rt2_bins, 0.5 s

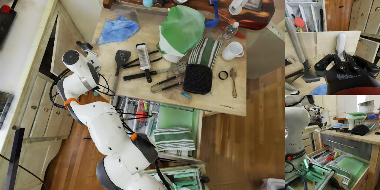R 703 378 19, 13 7 -99, 30 95 11, 27. Camera 342 88 914, 23 -2 -97, -9 -100 0

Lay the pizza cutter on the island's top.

0 128 128 128 128 128 128 255
